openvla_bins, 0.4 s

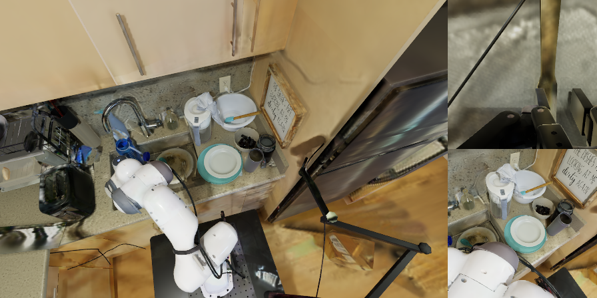R -576 243 1351, -14 54 83, -98 2 -18, 26. Camera 1309, 0 -51 -86

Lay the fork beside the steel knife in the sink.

128 126 124 128 128 128 76
